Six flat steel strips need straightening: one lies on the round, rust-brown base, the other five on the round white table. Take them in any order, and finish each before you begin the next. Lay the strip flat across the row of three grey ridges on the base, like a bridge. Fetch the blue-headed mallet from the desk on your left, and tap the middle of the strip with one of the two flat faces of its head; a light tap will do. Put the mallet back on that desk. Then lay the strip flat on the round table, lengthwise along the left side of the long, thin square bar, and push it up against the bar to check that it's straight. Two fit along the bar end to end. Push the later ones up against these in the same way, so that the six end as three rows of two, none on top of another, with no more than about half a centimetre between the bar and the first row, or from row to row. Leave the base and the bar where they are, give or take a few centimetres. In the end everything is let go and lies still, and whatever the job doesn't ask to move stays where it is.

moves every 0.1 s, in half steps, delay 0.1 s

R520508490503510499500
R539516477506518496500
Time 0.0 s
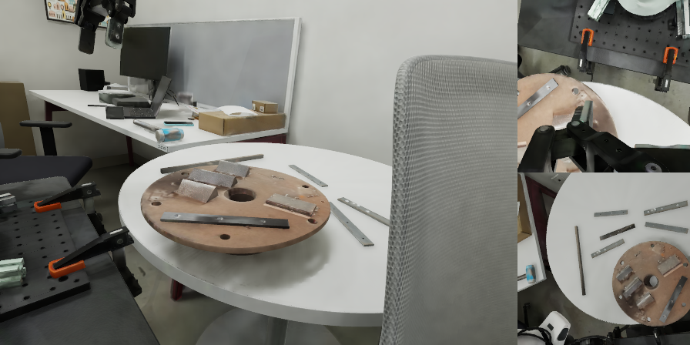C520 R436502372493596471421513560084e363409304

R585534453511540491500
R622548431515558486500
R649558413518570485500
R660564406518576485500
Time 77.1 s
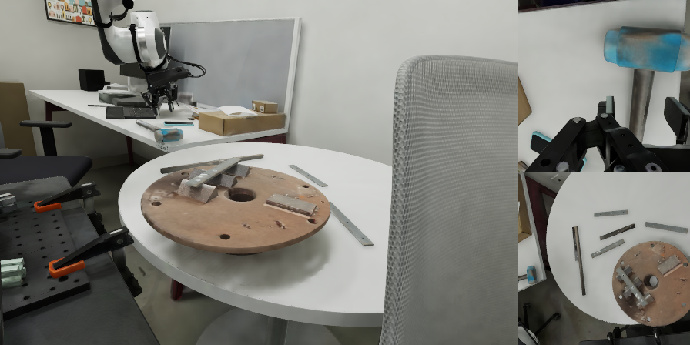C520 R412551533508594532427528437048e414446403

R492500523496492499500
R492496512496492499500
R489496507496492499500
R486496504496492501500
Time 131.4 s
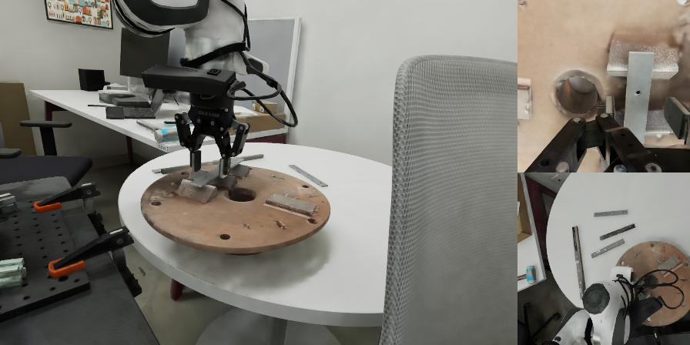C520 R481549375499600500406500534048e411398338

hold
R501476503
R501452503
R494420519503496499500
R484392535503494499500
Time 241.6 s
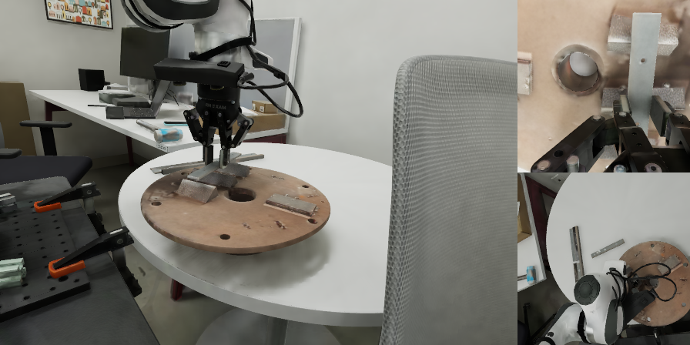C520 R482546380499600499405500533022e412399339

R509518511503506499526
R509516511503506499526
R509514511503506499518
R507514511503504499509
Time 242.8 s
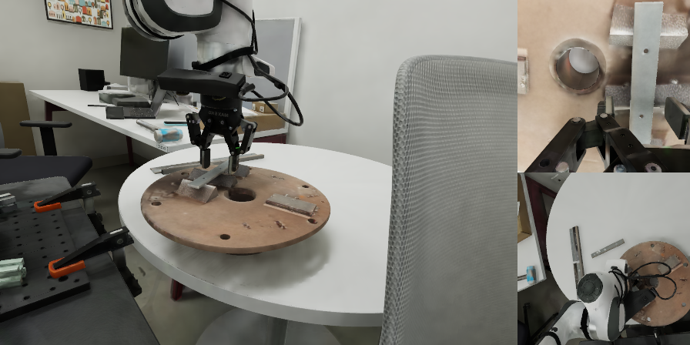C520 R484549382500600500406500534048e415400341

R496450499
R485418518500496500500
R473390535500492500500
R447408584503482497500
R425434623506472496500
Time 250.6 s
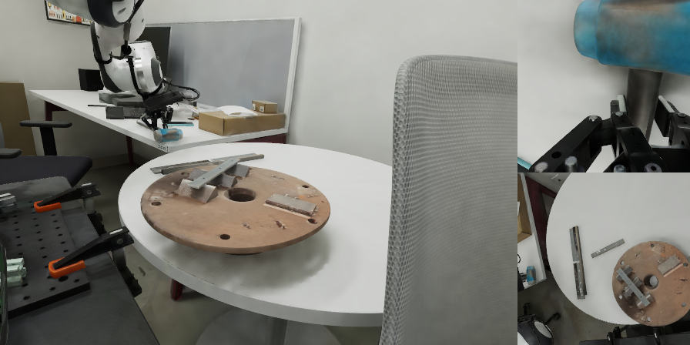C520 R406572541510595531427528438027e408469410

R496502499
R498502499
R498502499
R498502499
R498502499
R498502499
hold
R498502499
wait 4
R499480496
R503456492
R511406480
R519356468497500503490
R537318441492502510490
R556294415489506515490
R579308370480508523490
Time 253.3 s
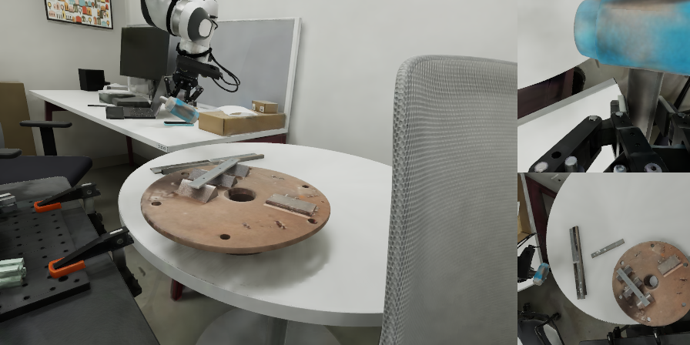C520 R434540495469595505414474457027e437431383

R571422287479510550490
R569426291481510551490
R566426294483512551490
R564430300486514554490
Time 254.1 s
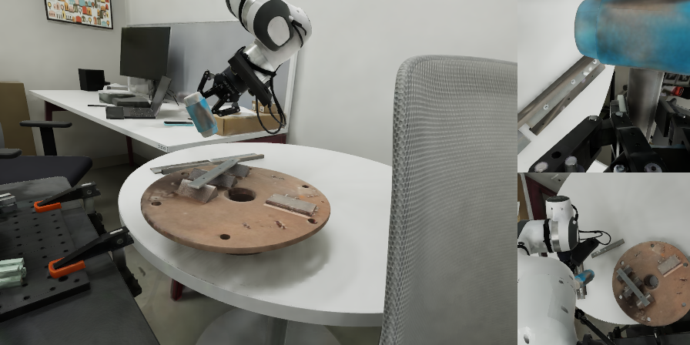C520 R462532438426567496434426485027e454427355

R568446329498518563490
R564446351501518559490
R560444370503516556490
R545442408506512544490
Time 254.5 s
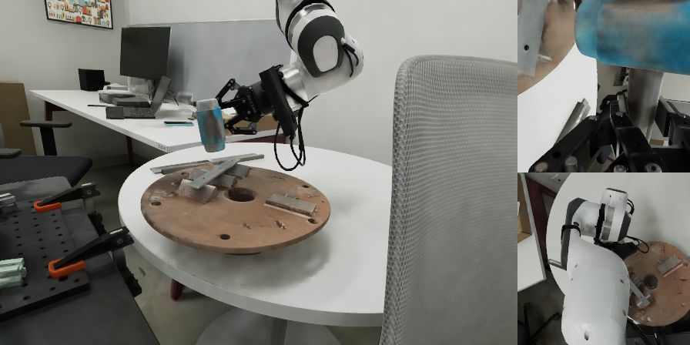C520 R473532410411545500455411497027e462433345

R532440437510508535490
R516436470511504525490
R503434491511500516490
R496432501513498513490
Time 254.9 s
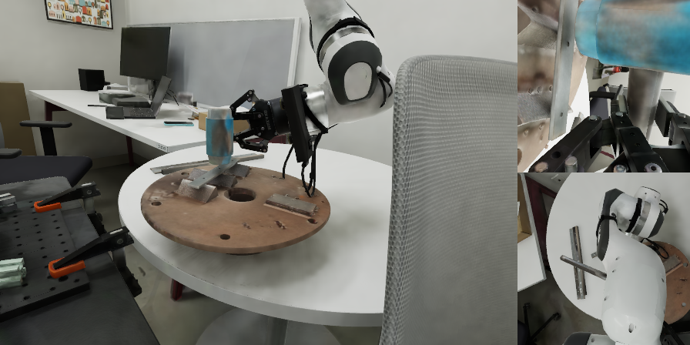C520 R479534400405532505468405501027e468441340

R493432502511498510490
R492432499511498510490
R492434497512498508490
R493442496510498508490
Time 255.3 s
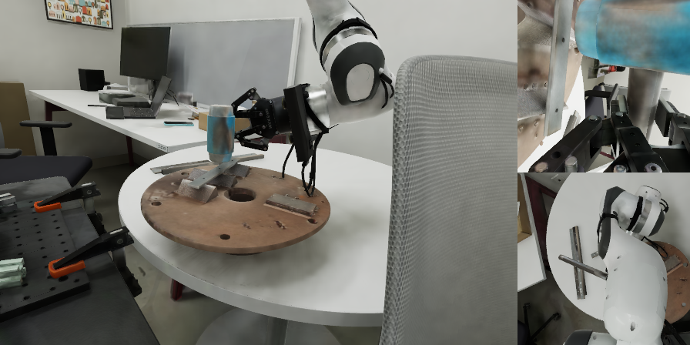C520 R479531400405530506470405500027e468441340

R494458492508498503490
R495474490
R494488492
R492498493
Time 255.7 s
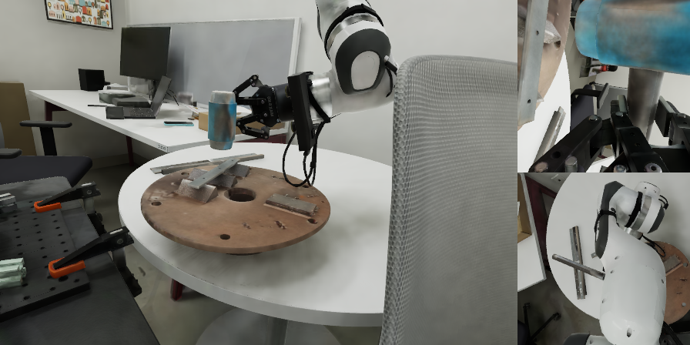C520 R479525400404528506472404496027e467440340

R491504497
R492506499
R496506501
R499504504
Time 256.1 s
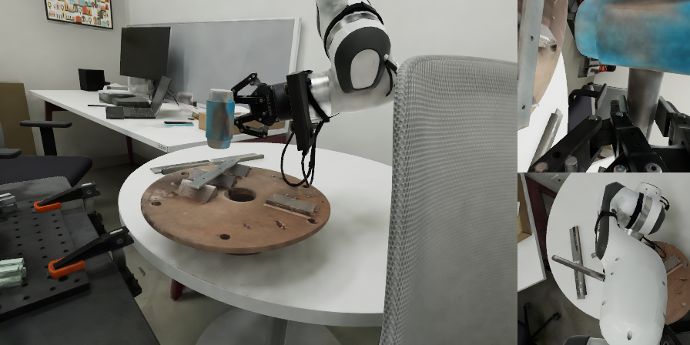C520 R478525399404527505473404495027e467439339

R503504505
R505502504
R503502503
hold
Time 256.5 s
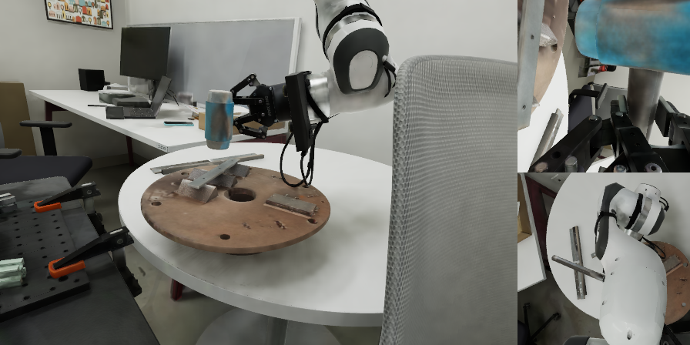C520 R478525400404527506473404495027e467439339

hold
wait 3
R500522500
R502542501
R502570501
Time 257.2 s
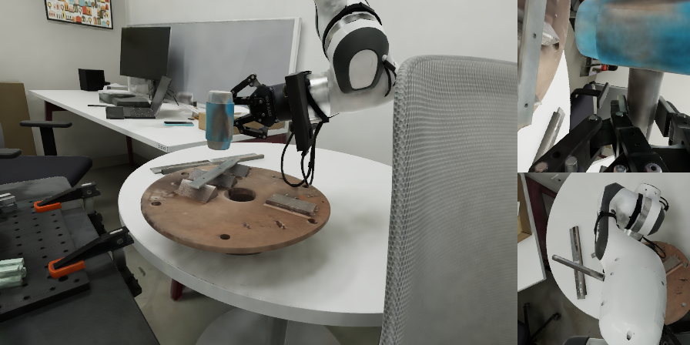C520 R478526400404528506472404496027e467439339

R503594497
R504612495
R503600492
R504522495
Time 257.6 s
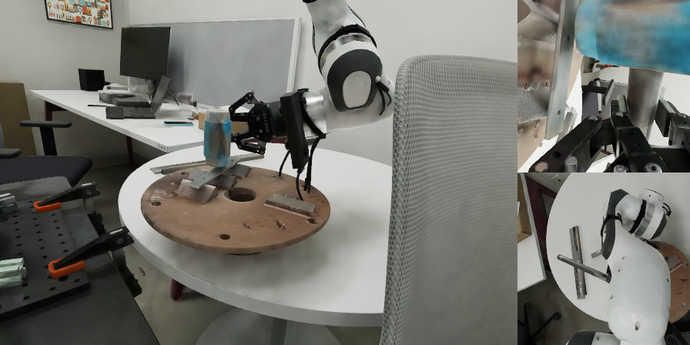C520 R478535400404528509472404496027e469442339

R508448496498494499490
R515426494497494497490
R512408496497494497490
R508428496
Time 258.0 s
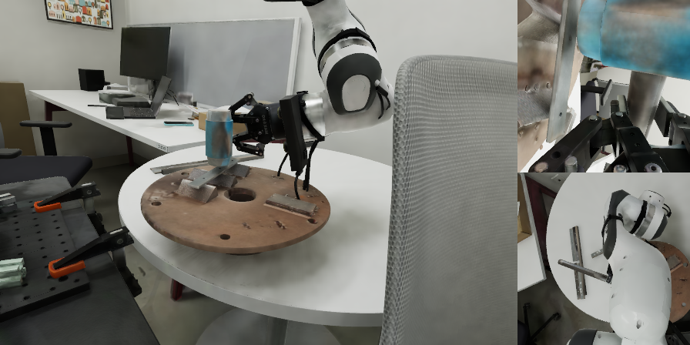C520 R477534400404527508472404495027e469443339

R504456495
R499480496494498504490
R496494494496500507490
R495498496496500507490
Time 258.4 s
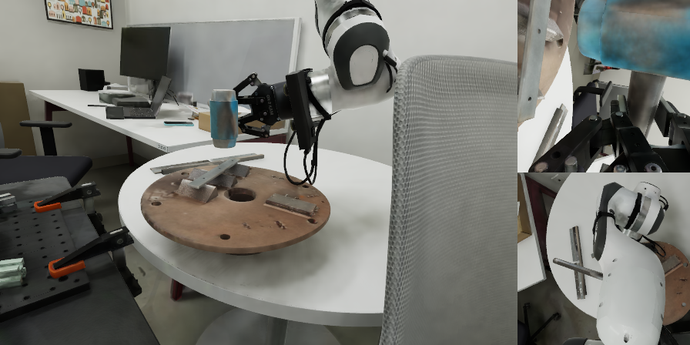C520 R479525400405530507470405494027e466438339

R497500497496500505490
hold
R504500501
R506500502
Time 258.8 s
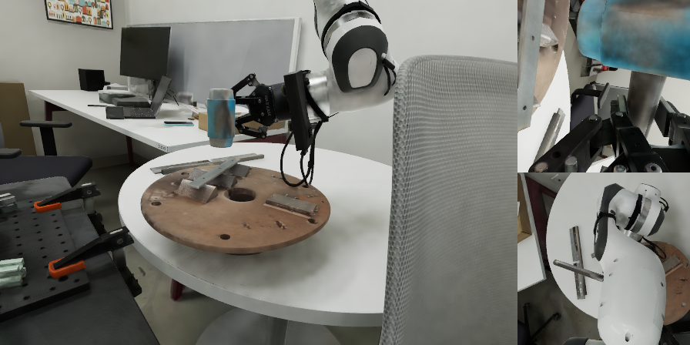C520 R478525399404528506472404496027e466438339

R506500502
R508500503
R508500503
R506500502
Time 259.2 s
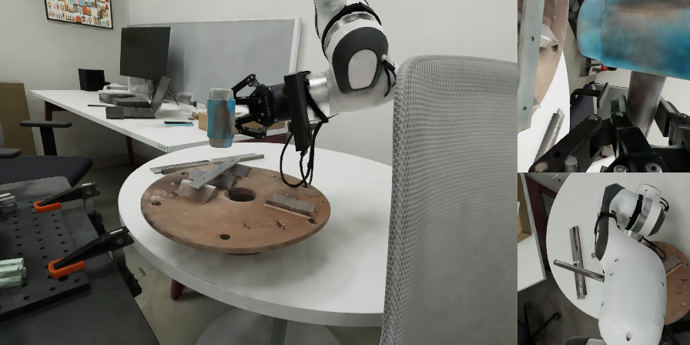C520 R478525399404528506472404496027e467438339

hold
hold
hold
hold
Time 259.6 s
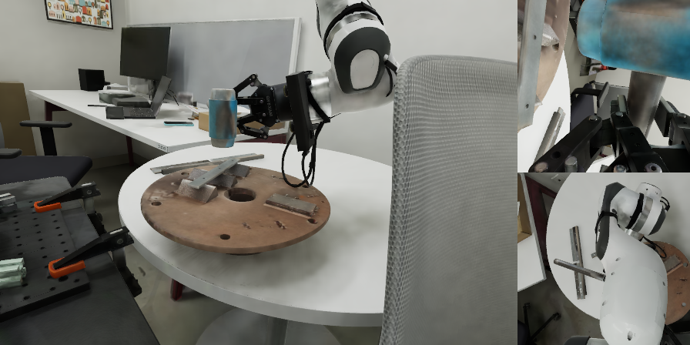C520 R479525400404528506472404496027e467439339

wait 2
R488500523502496494490
R477500543504494487490
R451502591507488473490
R432504629512484458490
R408504655513480447490
R396498661513476441490
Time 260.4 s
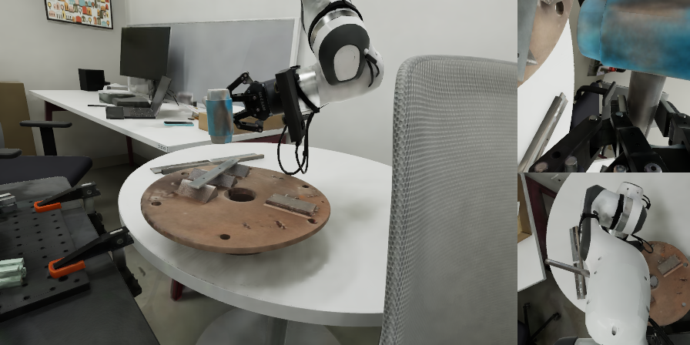C520 R474526414407537504463408490027e464436344

R393498658515476437490
R399502652515478435490
R408510644519478437490
R417518641521478435490
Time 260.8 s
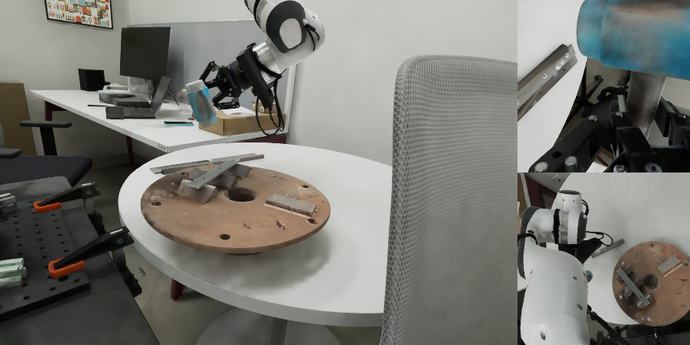C520 R459525439417556498445419478027e456428355

R424526641523478436490
R429528645525478437490
R431528650527476437490
R433526657531476439490
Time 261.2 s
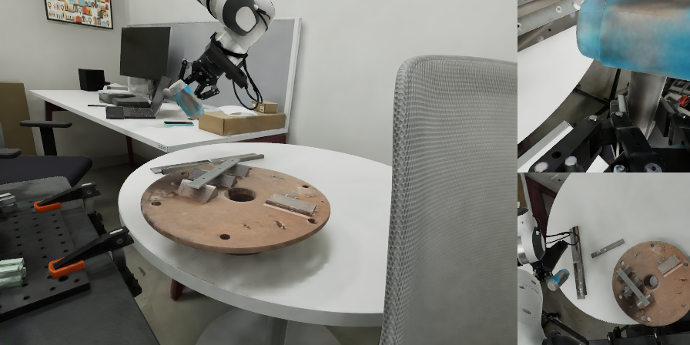C520 R442528467438579497427442463027e445424366

R435526664533476439490
R438524673536476442490
R441528683538476443490
R443534692541476446490
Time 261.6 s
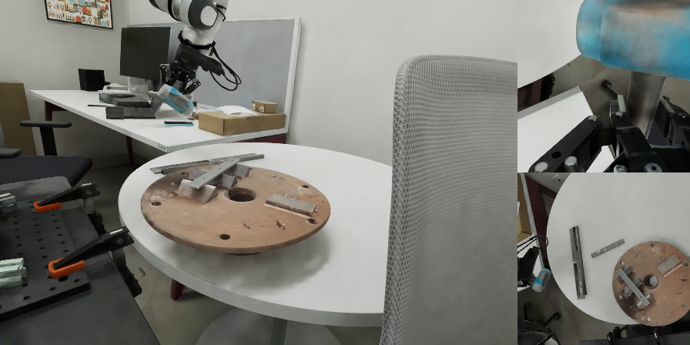C520 R428532489462592503420469448027e435425378

R443538698542474449490
R439538701544474449490
R443548696543474453490
R443554690542476455490
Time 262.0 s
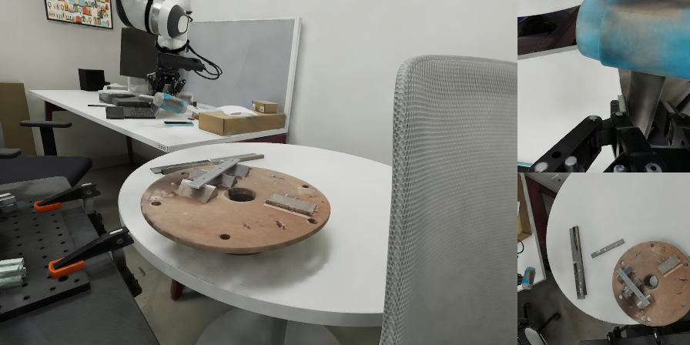C520 R416539513483597515423496437027e426434391

R453574668537478464490
R461592649534480469490
R475600620528484478490
R487600597525486483490
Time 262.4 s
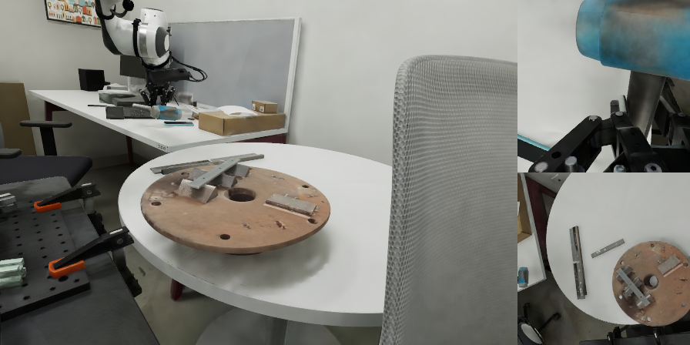C520 R407550530495597524428513432027e417447402

R496580577521490486490
R499560565519490487490
R502534558518490489490
R499516554518490489490
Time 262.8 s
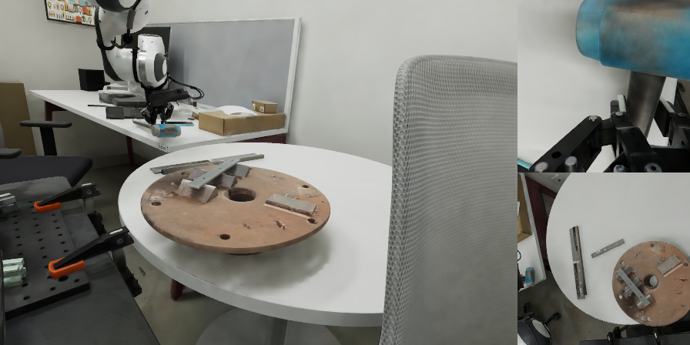C520 R405569536498596527429517432027e412464409

R498502550516490489490
R497498546516488489490
R496498537515488488490
R496502532514488490490
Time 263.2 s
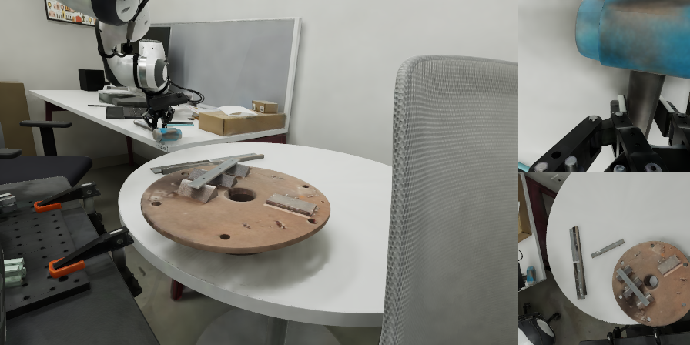C520 R405572539498596529429519433027e411469410

R497500528512488489520
R497500527512488489520
R498500525512488489520
R497504520510488489512
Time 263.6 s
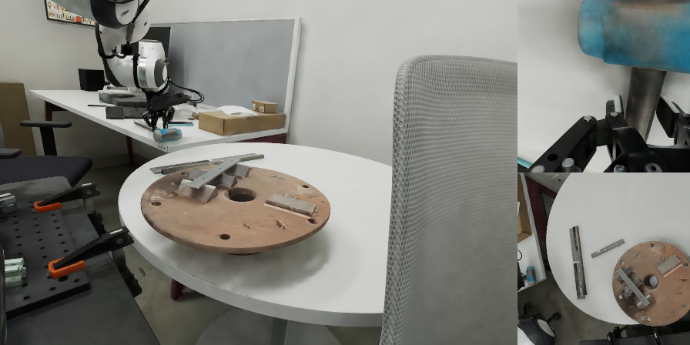C520 R404571541498595530428520433039e411470410

R497510514509488491500
R496514511508488490500
R494514511507488492500
R497512508506490494500
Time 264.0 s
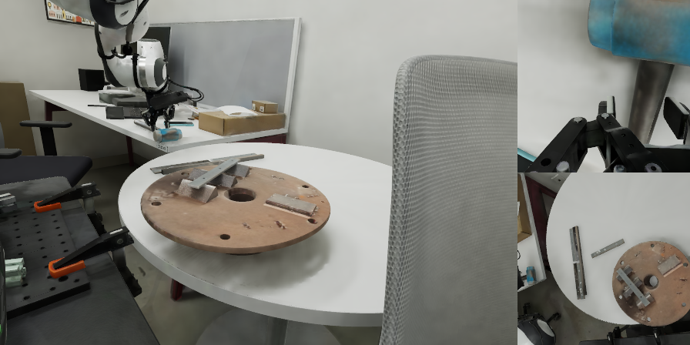C520 R404571542500595532430523432047e410470410

R498506506503494497500
R503500503
R503496503
R502494501
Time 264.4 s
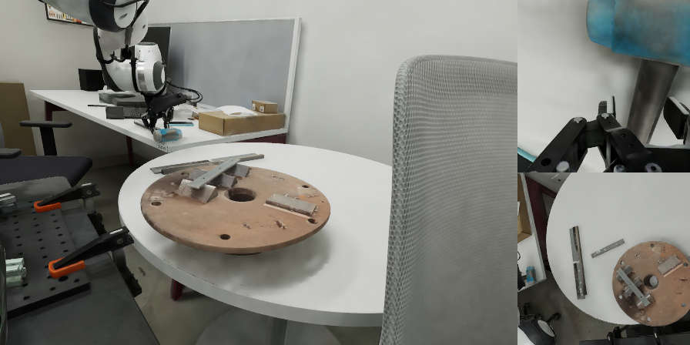C520 R404573543501594534433526430047e409472410

R500474500
R499454497
R498404493
R499358489
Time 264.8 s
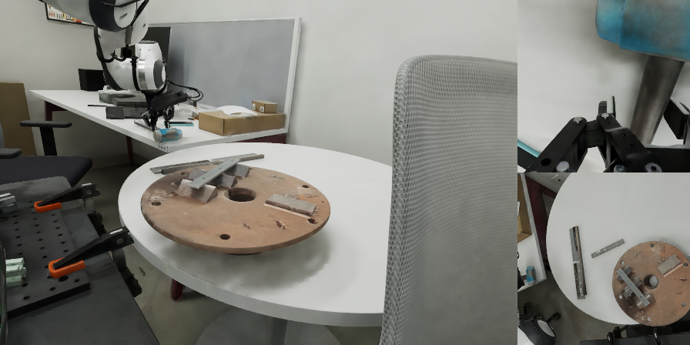C520 R404570544501594535433527430047e409470410

R511336461495506503500
R521340425491510503500
R540386368485520508500
R555430322482528511500
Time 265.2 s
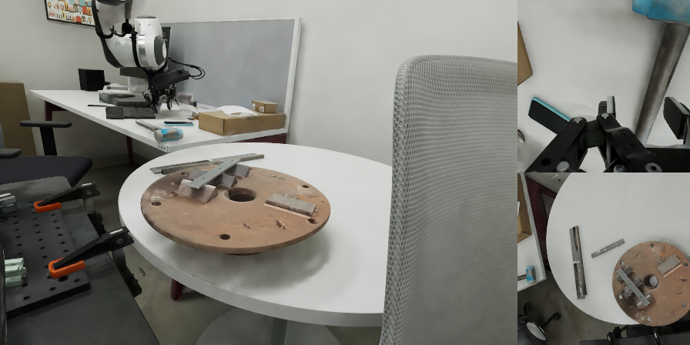C520 R407549546503592538433530432047e411458407

R567466286479536512500
R571482267481538513500
R571488254482540511500
R569484249484542511500
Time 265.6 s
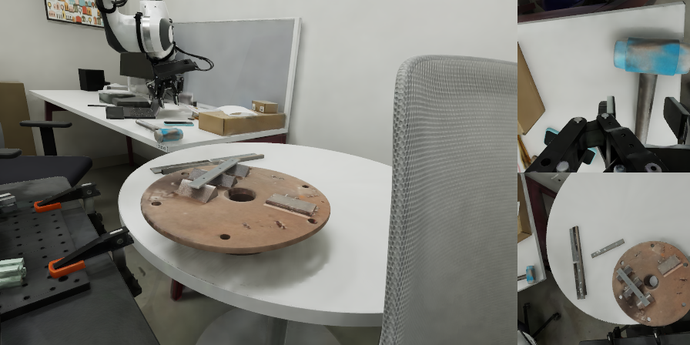C520 R419543526504595532423523441047e417437397

R569480249484544509500
R568478253484544509500
R567476255487544508500
R566478258487544508500
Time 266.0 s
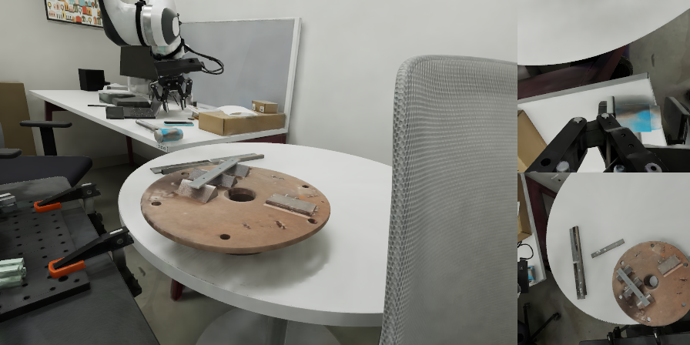C520 R432541499505597525413516454047e420420382

R564478262487544508500
R563478266489544509500
R562478270489542507500
R561480272489540507500
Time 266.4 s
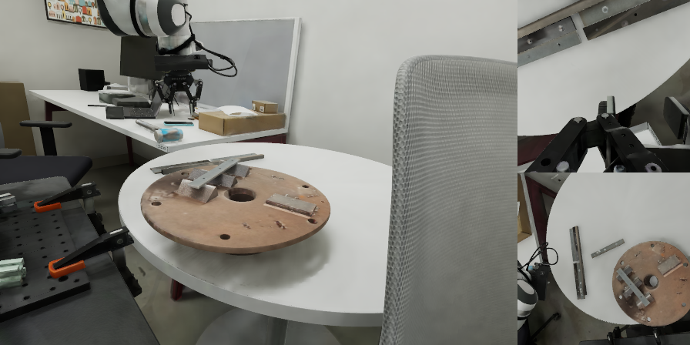C520 R445540470505598518404510473047e418409367

R561480274490538505500
R560482275488538504500
R561482278488538504500
R561482278487538506500
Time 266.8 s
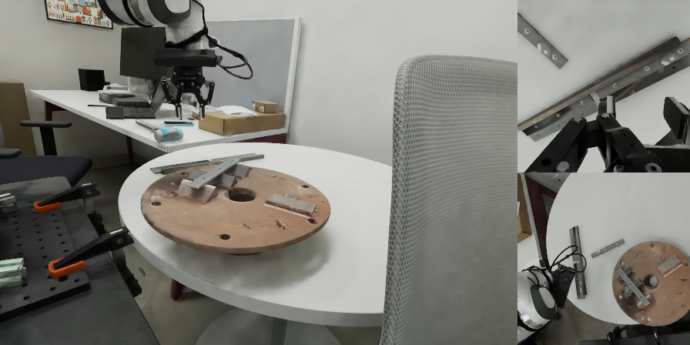C520 R458538443505599513401506491047e413402353

R559482279487538508500
R558482281487538508500
R554482286487538508500
R550484291489538509500
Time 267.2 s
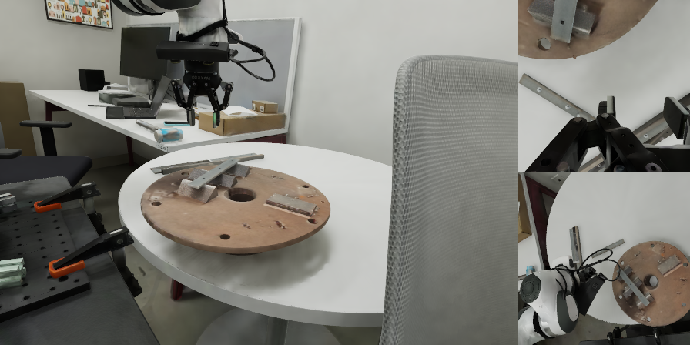C520 R472536415504600507401503510047e407399343

R540486311489536509500
R532490329491532508500
R514492368491524508500
R502496398492516506500
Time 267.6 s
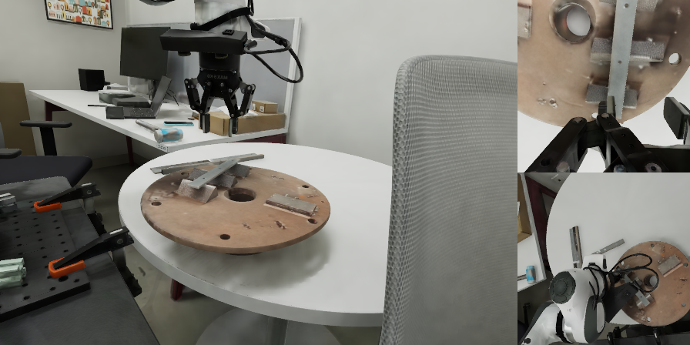C520 R483534390502600503404501527047e404397337

R487498432492510504500
R477498454494506504500
R471500467494504504500
R470500469495502503500
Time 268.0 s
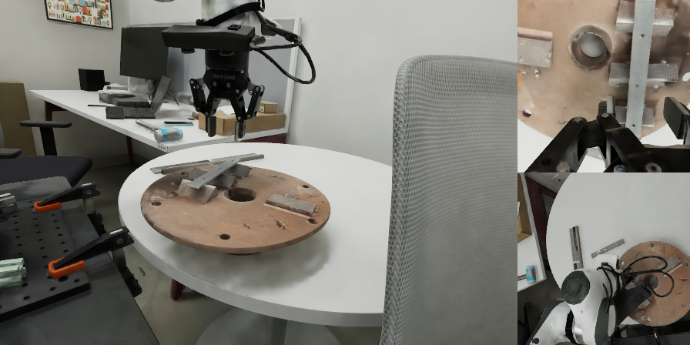C520 R486533383501600502405501531047e403397335

R472500472495502503500
R472498472497502503500
R475498475
R483496482
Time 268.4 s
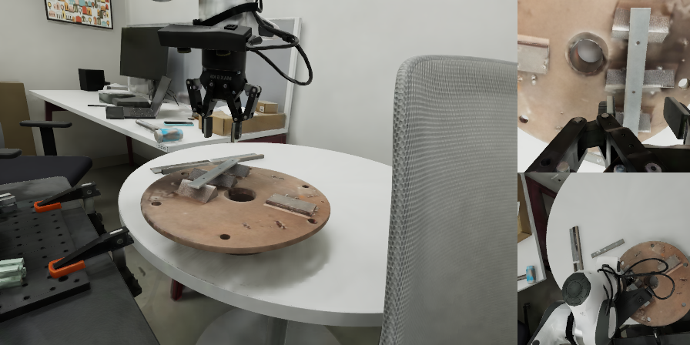C520 R484534381500600501405500532047e402397334

R491496491
R496498499
hold
R503502503
